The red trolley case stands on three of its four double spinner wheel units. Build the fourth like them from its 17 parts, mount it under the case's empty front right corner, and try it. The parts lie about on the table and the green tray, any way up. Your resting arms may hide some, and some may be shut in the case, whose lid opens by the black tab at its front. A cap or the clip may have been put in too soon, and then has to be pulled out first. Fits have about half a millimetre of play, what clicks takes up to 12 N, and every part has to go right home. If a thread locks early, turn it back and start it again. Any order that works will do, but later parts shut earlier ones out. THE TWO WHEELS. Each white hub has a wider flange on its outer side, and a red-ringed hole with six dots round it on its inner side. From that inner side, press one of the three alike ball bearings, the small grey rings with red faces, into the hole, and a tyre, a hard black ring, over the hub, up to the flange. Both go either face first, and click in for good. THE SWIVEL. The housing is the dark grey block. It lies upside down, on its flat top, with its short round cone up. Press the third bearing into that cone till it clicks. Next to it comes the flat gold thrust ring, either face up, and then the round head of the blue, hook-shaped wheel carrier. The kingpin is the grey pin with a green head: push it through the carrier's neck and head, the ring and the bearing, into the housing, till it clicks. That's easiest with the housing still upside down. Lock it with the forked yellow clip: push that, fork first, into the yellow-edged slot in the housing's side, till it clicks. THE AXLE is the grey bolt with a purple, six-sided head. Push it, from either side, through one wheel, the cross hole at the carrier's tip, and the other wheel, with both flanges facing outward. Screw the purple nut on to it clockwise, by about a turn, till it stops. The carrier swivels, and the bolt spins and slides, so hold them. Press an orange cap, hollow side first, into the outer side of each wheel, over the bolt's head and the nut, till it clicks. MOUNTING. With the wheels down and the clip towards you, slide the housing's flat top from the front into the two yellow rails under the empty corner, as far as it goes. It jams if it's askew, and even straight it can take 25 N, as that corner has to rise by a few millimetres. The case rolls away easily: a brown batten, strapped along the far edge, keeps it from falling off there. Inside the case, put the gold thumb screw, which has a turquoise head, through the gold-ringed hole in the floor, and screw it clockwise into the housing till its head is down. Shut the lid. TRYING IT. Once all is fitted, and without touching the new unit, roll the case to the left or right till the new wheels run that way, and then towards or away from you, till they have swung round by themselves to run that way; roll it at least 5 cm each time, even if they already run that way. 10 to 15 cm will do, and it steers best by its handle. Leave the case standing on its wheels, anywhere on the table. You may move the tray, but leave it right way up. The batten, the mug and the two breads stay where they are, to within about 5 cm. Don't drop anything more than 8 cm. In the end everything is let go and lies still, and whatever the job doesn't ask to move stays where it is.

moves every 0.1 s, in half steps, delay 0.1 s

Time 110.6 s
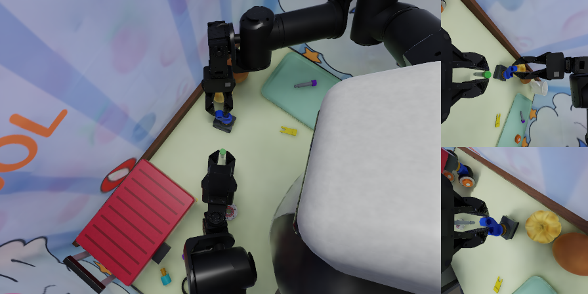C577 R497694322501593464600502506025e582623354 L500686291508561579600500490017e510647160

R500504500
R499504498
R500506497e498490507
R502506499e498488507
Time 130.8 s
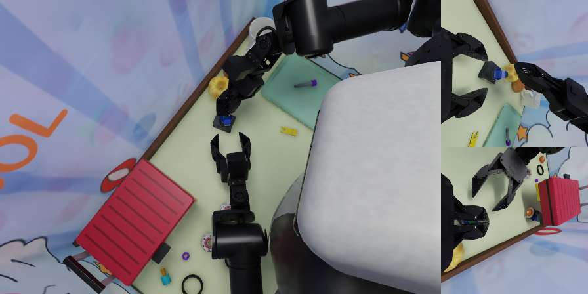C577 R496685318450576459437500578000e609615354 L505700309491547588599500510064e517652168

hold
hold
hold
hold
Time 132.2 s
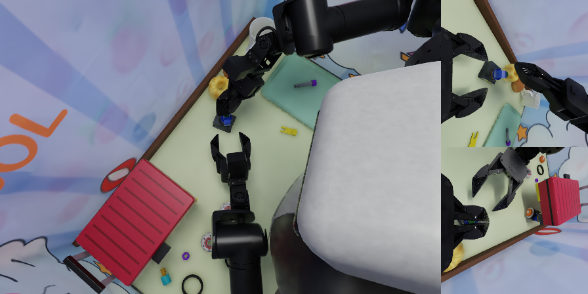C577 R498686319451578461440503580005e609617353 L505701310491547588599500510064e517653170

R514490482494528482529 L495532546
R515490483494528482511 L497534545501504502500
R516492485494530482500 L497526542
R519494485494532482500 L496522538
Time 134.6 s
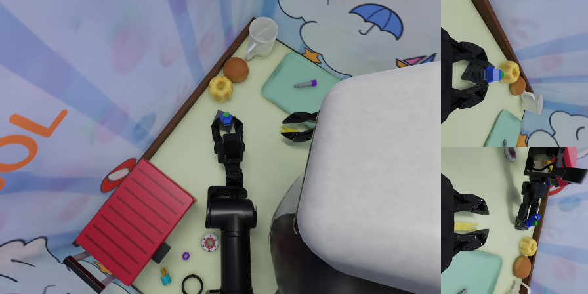C577 R552705313425564513518502598033e657598299 L503709325493545589600501508045e510656184

R536518498503510508500
R539524495502510503500
R529518498502508503500
R522512499501506504500
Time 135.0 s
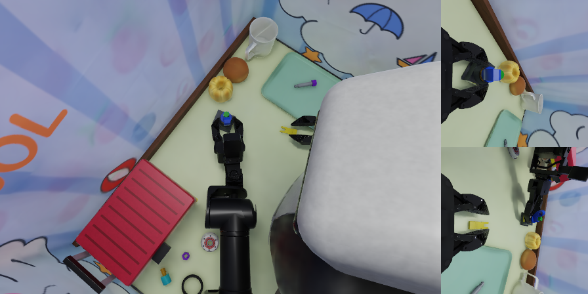C577 R558707313422560519524500597033e658599292 L503709325493545589600501508045e509656184

R519512498500504503500
R515510496501504502500
R510506497
R510506497501504502500 Le486498501
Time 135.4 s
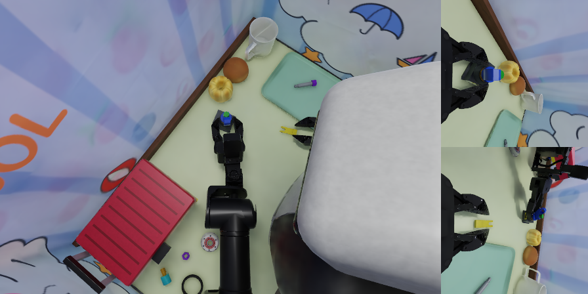C577 R561709313422559522527500596033e657600290 L503709325493545589600501508045e509656184

R512506499 Le483498501
R513510497500502503500
R506506498
R503506498
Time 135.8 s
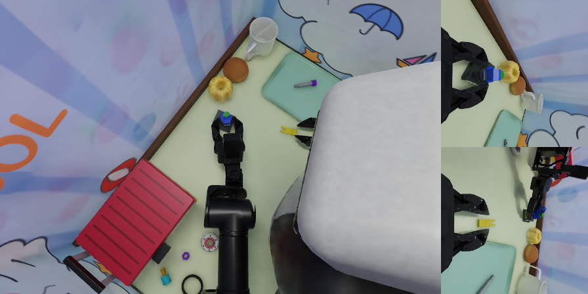C577 R562709313421557523528500596033e657600288 L503709325493545589600501508045e507656184

hold
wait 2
R498514501500500500496
R498522504
R498522504
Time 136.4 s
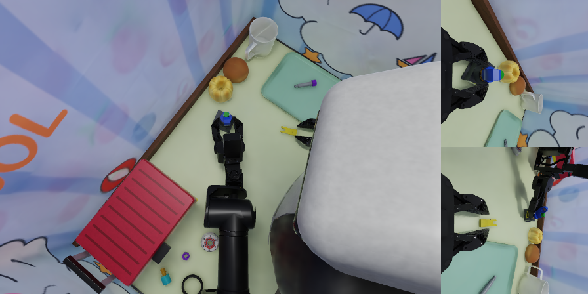C577 R563712313421557523528500596031e657602288 L503709325493545589600501508045e507656184

R498518504
R498512501
R500510500
R499512498
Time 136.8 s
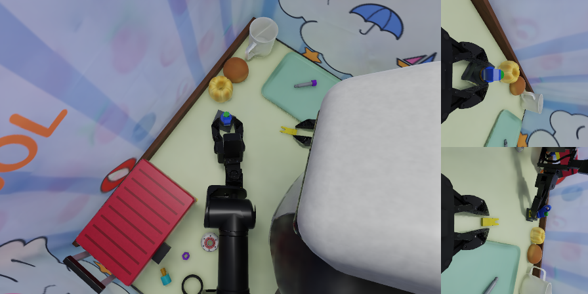C577 R562714314421557523528500596030e656605288 L503709325493545589600501508045e507656184

R500514500
R499512498
R499512498
R499506498
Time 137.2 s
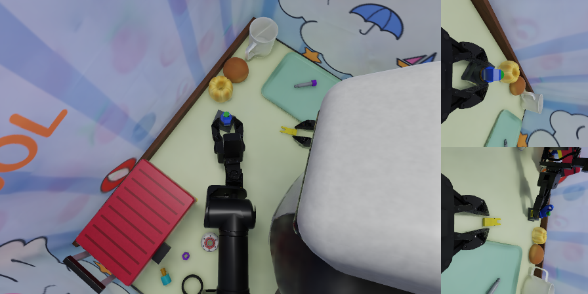C577 R562717314421557523528500596030e655607288 L503709325493545589600501508045e507656184

R503504500500498500494
R504504499500498497494
R503504500
hold
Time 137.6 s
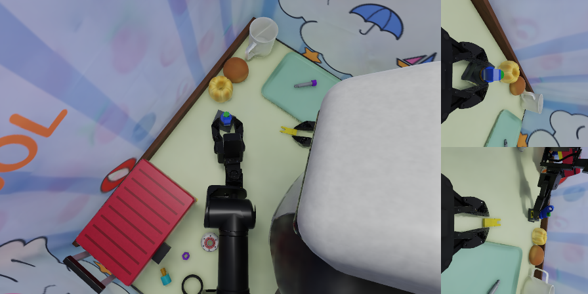C577 R562717314421557523528500596025e655608288 L503709325493545589600501508045e507656184

hold
hold
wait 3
R500500500500500500484
R500500500500500500484
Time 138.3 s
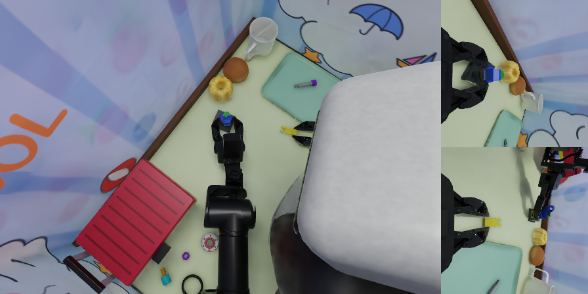C577 R562717314421557523527500596023e655607288 L503709325493545589600501508045e507656184

R500500500500500500488
R500500500500500500488
R500500500500500500488
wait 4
R476468501500502503490
R452436499500506503490
R427444500502506506490
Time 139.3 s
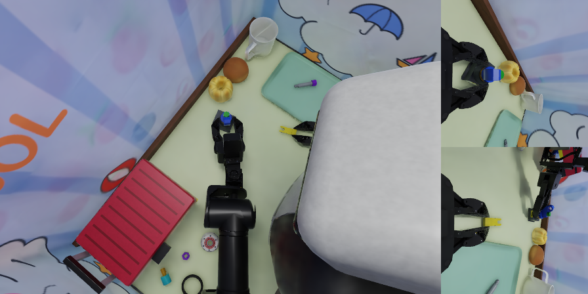C577 R559712314422558524529500596021e655607287 L503709325493545589600501508045e507656184

R423476498502506506490
R424492500501506504490
R420490501500506507490
R417490500500506507490e475550471
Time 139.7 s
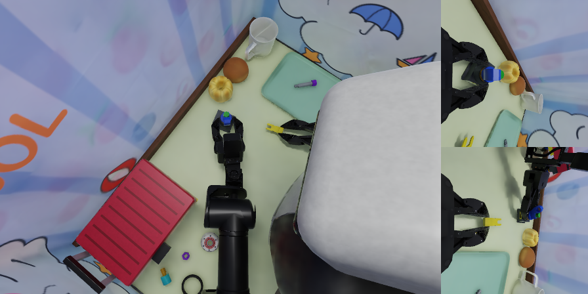C577 R545710314422556528533499594021e653611285 L503709325493545589600501508045e507656184

R420492501502506506490e472550471
R426490502502506506490
R436492501501506504490
R444492500499504506490
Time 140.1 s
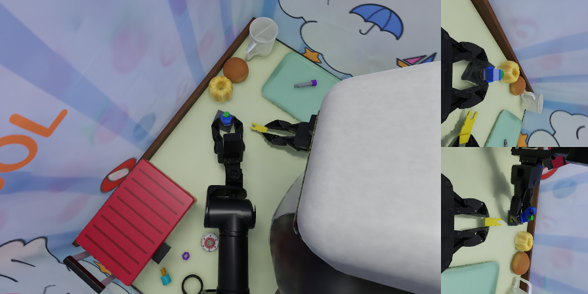C577 R532710314423555532537499593021e649619281 L503709325493545589600501508045e507656184

R453492501499504506490
R464494502
R477494500
R483498501
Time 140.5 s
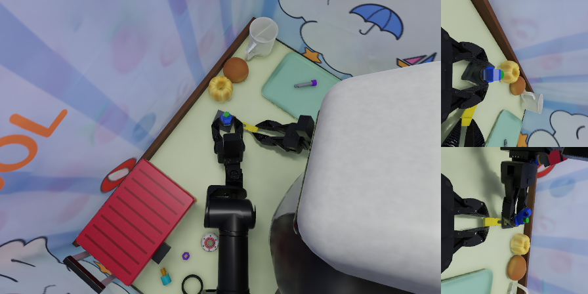C577 R526710314422554533539500592021e646624280 L503709325493545589600501508045e507656184

R484506499
R484508499501502502490
R487506500
R487504500e493512510
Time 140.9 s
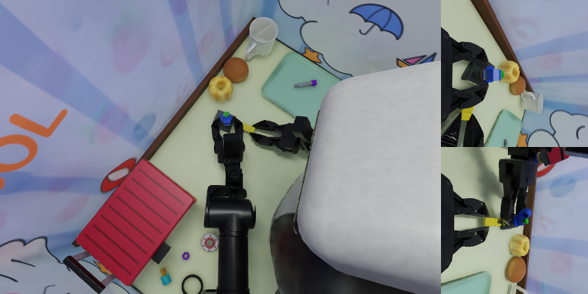C577 R524712314423554534540500592021e644626280 L503709325493545589600501508045e507656184

R487504500e493512513
R486504498
R492502499
R493500500
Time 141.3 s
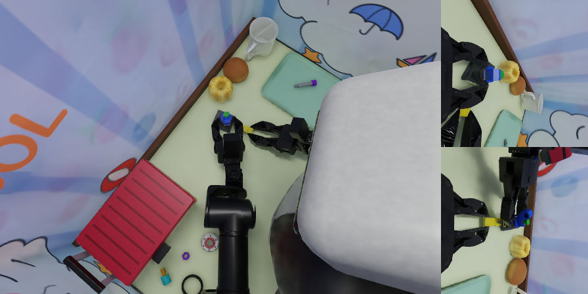C577 R523713314422553534540499592021e643628281 L503709325493545589600501508045e507656184

R494498499
R494496499
R496496501
R496496501
R497496500
hold
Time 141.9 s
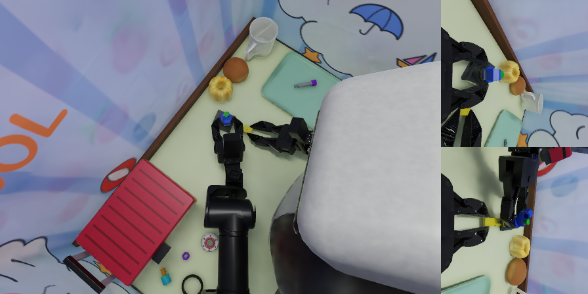C577 R522713314422553534540500592021e643628281 L503709325493545589600501508045e507656184

hold
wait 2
R492500503501498502490
R488498507
R489500509
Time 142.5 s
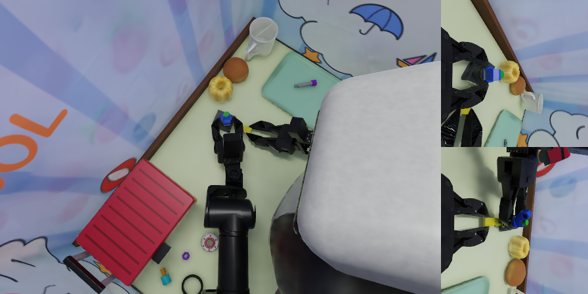C577 R521713315422552533539500592021e643628281 L503709325493545589600501508045e507656184

R492500506
R494500505
R492500503
R492500503
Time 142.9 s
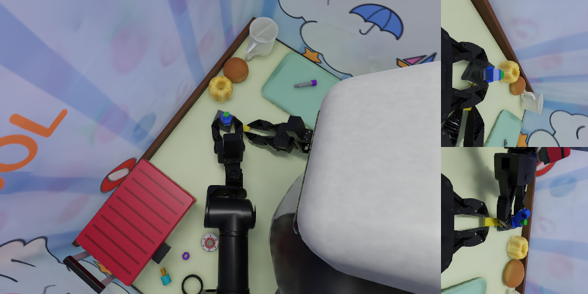C577 R520713316422552533539499592021e642630282 L503709325493545589600501508045e507656184

R492500503
R492500503
R492500503e498504514
R492498503e498504514
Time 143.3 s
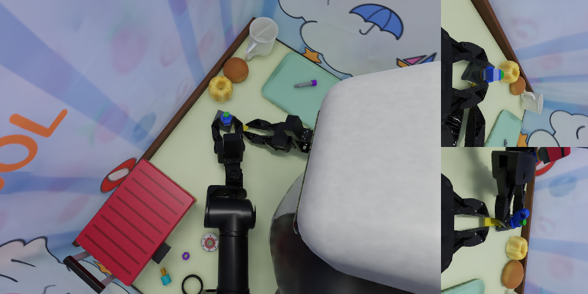C577 R518713316422552534539500592021e641630282 L503709325493545589600501508045e507656184

R497500502
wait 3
R497500502
R492498503
R491498504
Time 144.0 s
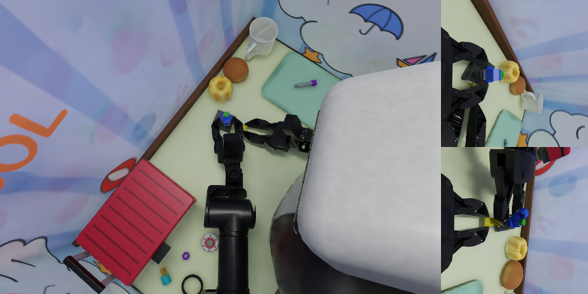C577 R517713316422552533539499592021e641631284 L503709325493545589600501508045e507656184

R489500506
R486500505
R486498505
R492498503501500502514
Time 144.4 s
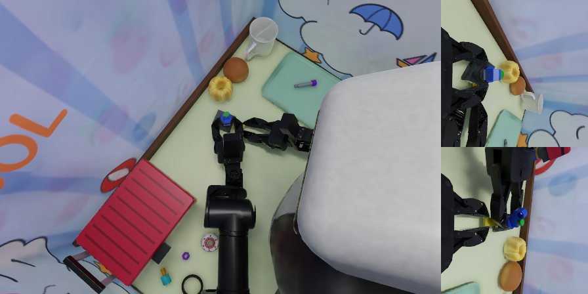C577 R515713317422552533539499592021e640632284 L503709325493545589600501508045e507656184

R497498502501500502509
R498500501500500500507
hold
hold
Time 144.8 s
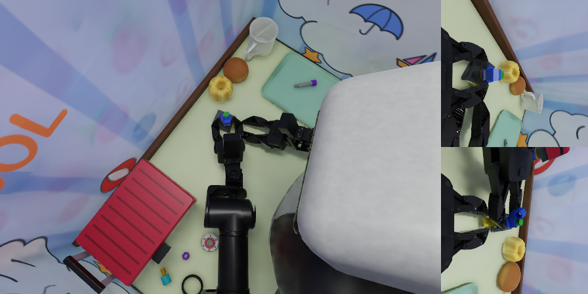C577 R515713318421552533539499592029e640632284 L503709325493545589600501508045e507656184

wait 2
R518504494
R535506486
R533510487
R518508494
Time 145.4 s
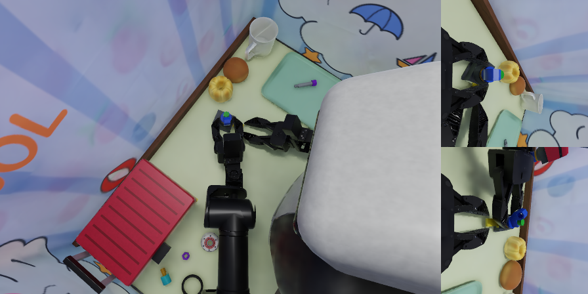C577 R518713316421551533539500592029e641631284 L503709325493545589600501508045e507656184

R504502502500500500479
R504502502500498500479
R503502500500498500484
R503502500502500499495
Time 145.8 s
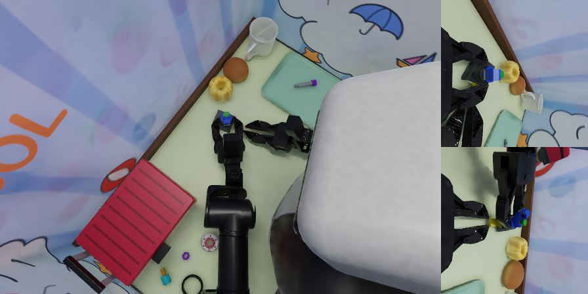C577 R519713316421552533538500592009e642630284 L503709325493545589600501508045e507656184

hold
hold
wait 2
R494500502
R488500504
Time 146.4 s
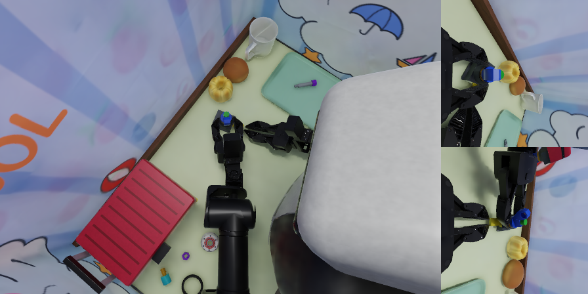C577 R519714316421552533538499592008e641630284 L503709325493545589600501508045e507656184

R482498509
R479496509
R479496509
R479494509
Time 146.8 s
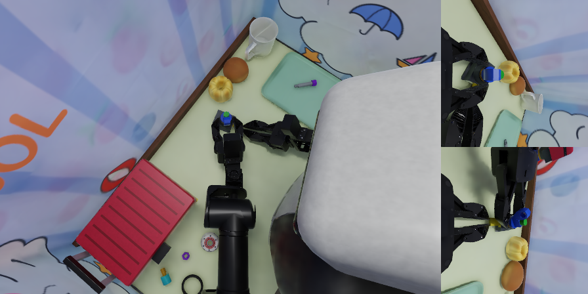C577 R517714317422553533538499592008e640632284 L503709325493545589600501508045e507656184

R480494507
R480494507
R482494506
R485494507
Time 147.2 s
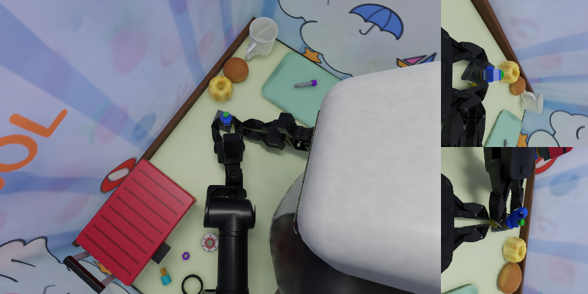C577 R514714318421552533538499592008e638634285 L503709325493545589600501508045e507656184

R490496503
R491494504
R498492501
R504492499
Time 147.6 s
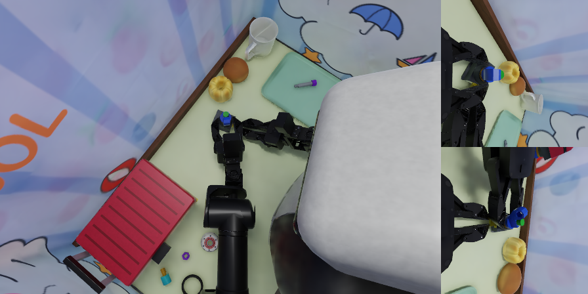C577 R513714318422553533538499592008e638634285 L503709325493545589600501508045e507656184

R508494497
R509498498
R510500500
R512498499
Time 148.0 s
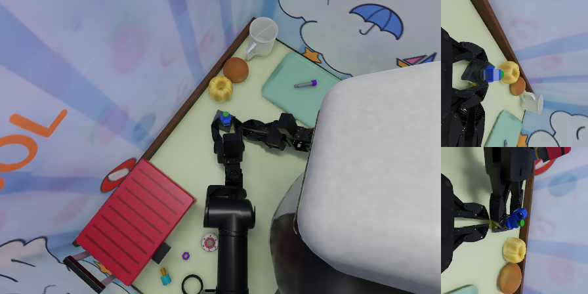C577 R515713317421552533538500592008e639633284 L503709325493545589600501508045e507656184

R512500499
R508500501
R502500503
hold
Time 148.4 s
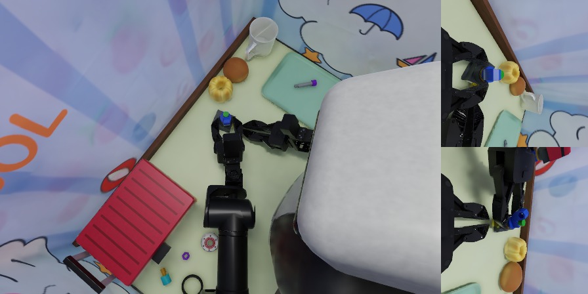C577 R516713317421552533538500592008e640632284 L503709325493545589600501508045e507656184

hold
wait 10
R525482496 L503502500499500498514
R550466492498502501500 L503502500499500498514
R566460487 L503500500499500498512
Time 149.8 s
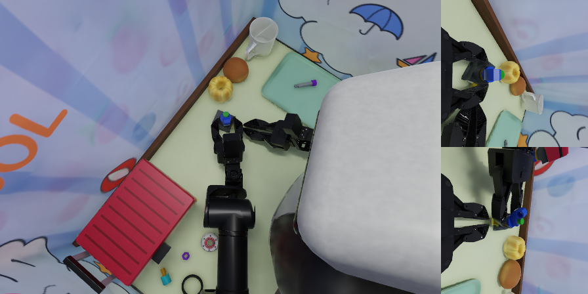C577 R520709317421551534539499592008e643628284 L503711324493546588600500508053e507656184

R543478490 L501490504503500500505
R545488506497502500540 L500476500
R559490521494504502540 L499462496
R575494526494506499540 L498456494
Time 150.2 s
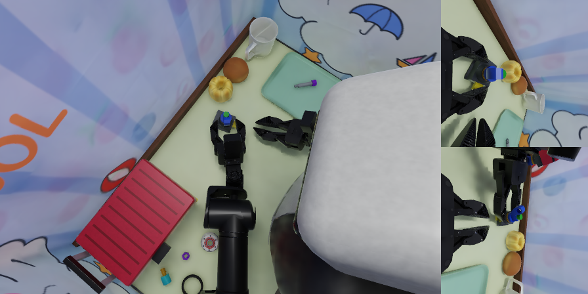C577 R528705317421551534540501592026e648620284 L504709323493546588600501507057e507656183

R552500515496504498523e517466489 L498468497
R549500515496504498512e513468487 L494470495500498500500
R561492524496506501505 L491468492499496498500
R575496526494506499500 L488456491500496500500
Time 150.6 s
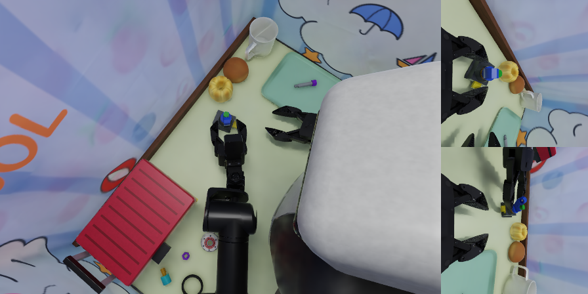C577 R541703323421551535544505590058e653612284 L503703321493547588600500508057e506655180

R552500515 L491468494
R551500517497504500500 L488470494499496498500
R560494522496506501500 L486470488496494498500
R578500526494508499500 L483458488497494500500
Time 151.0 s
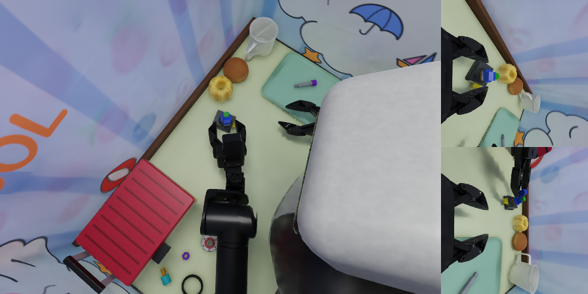C577 R552702327422551537547508588058e655605283 L502699318491550586599500511057e506655179

R551500517496506498500e506476485 L488468494
R552506515498508497500e503480480 L491480502501498502491
R558498523499510498500 L496492501500498500491
R576504527498512497500 L497492502503498500492
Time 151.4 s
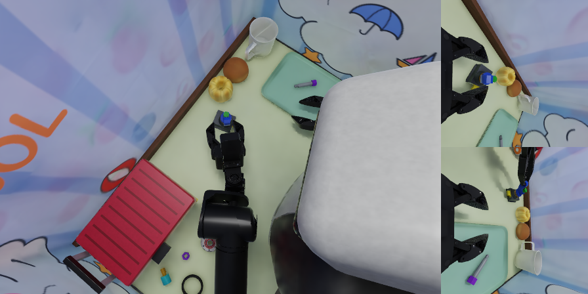C577 R561702331424552539551509586058e656601281 L501696317490551585599500512054e506654178

R551504517498508497500 L496490505
R552508515499510496500 L498494504501500502490
R560506522502514496500e497490472 L497496502500500500490
R575512526501518494500e497490470 L498494504502500499493
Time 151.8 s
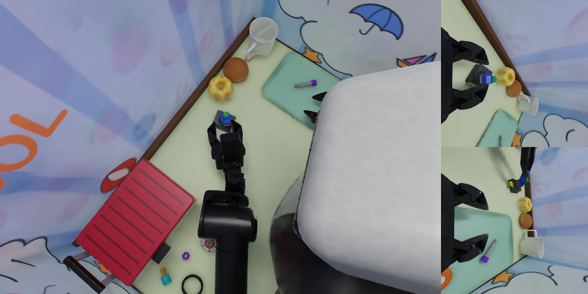C577 R574703336429554546558508581058e657597279 L500696317489551585599500513042e506654178

R549506518499512496500 L500496503
R549508518499512496500 L501498502500500500492
R560510522502516496500 L500500500500500500492
R569514525502518493500 L500498500500500500494
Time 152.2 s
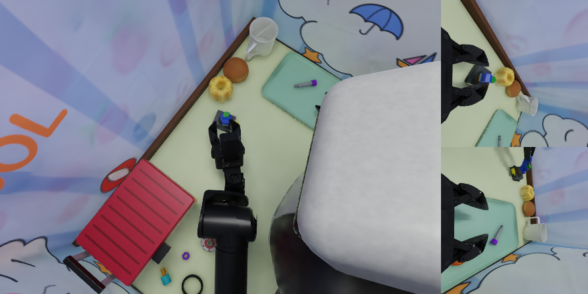C577 R585704341435555553566505575058e657596276 L500695317489551586599500513035e506654178

R548510516501512494500
R539504515500510497500 L500500500500500500495
R540506512500510497500 L500500500500500500495
R539508511500510497500e503496508
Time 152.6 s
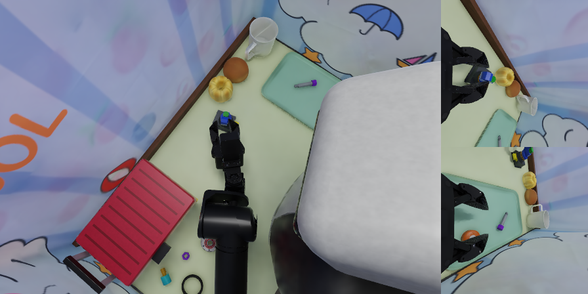C577 R594706344442556558572503569058e656596274 L500695318489550586599500513030e506654178

R530504510500508497500e505496514
R522506503500506497500
R518504501
R514504502499504498500
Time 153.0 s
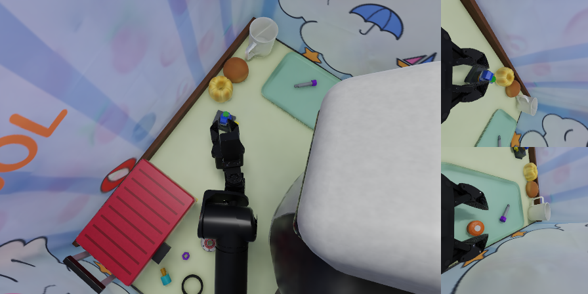C577 R599706346445556562575501566058e656596275 L500695318489550586599500513028e506654178

R512504503
R511502504499504498500
R512502503e504496512
R512502503500504500500e503498513
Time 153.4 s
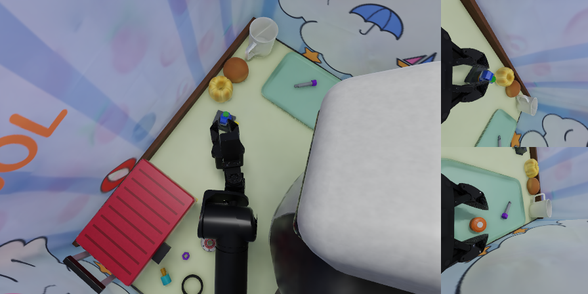C577 R601706348447557563577500564058e657596275 L500695318489550586599500513028e506654178

R509504498
R505504496
hold
hold
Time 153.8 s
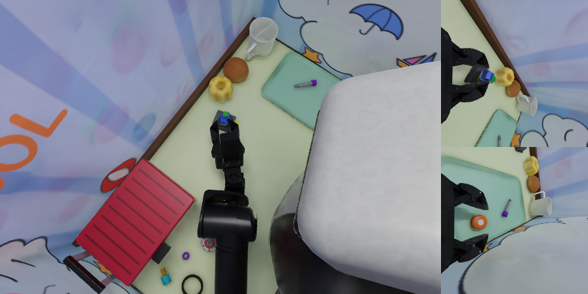C577 R603707348448557563577500563058e657596276 L500695318489551586599500513028e506654178

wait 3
R500522500 L500500500500500500519
R500542500 L500500500500500500519
R498544501 L502484486500500500515
R498534501 L505468474500500500506
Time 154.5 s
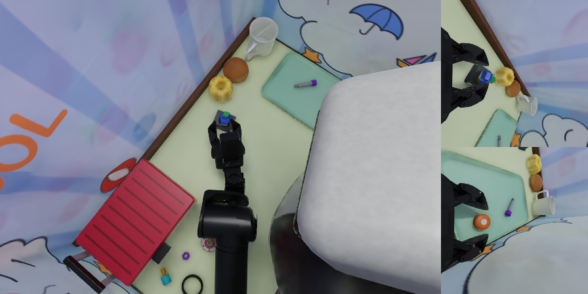C577 R603713348448557563577500563058e656600276 L501694317489551586599500513045e506654177

R500520500 L503474480
R499508498500500500469 L511486481
R499502498500500500469 L517492477
R499500498500500500475 L520494477
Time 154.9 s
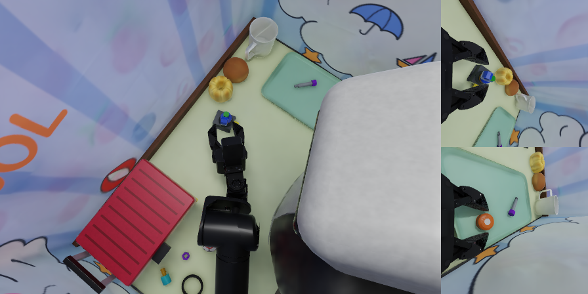C577 R603715348448557563577500563041e655603276 L502690312489550586599500513047e506653174

R499500498500500500487 L517496482
R499500498500500500487e503498510 L509498488e497496490
R500500500500500500487e504498512 L508498491
Re503498508 L506498495e488496494
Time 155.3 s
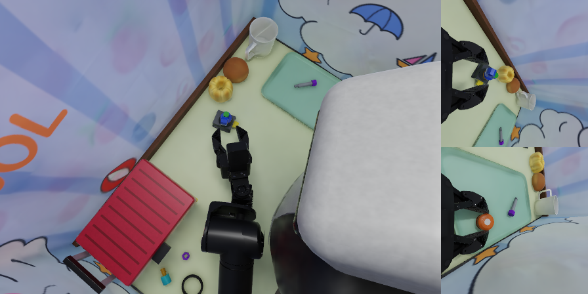C577 R602715348448557563577500564041e655603277 L504689310489551586599500513047e506652171

L508498494
Re501500504 L504500495e485496497
L506498495
Re501500504 L503498498e486496498
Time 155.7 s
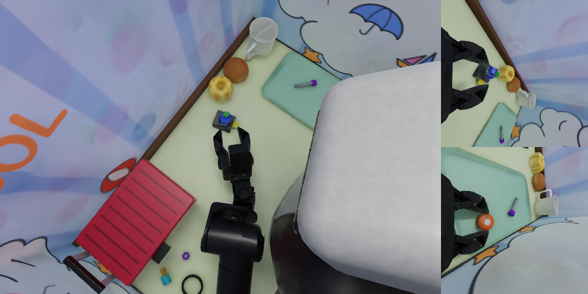C577 R603715348448557563577500563041e655603277 L505689309489551586599500513047e504652170

L506498495
L507496492
Re501500502 L505498494e489496496
L505498494
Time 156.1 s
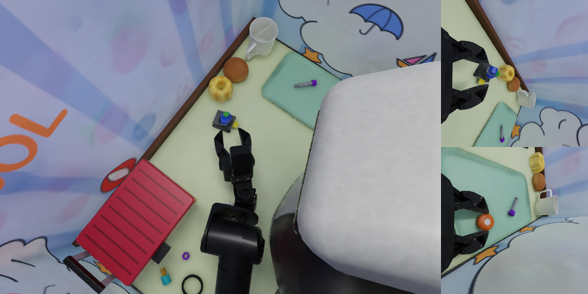C577 R603715348448557563577500563041e655603278 L506688308489550586599500513047e503651170

L504500495
L506500498
hold
hold
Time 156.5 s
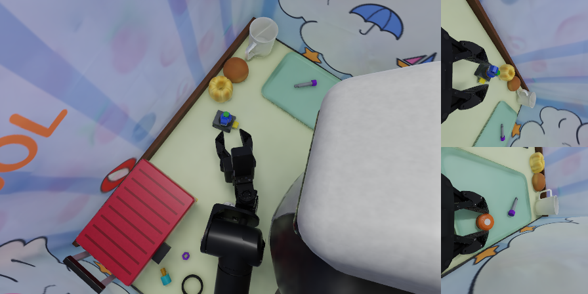C577 R603715348448557563577500563041e655603278 L507688307489551586599500513047e502650169

hold
hold
R494472495496502501490 L507496482507504492517
R487444487492502503490 L513494467515506483517
R483428485492500503490 L509502456514508482513
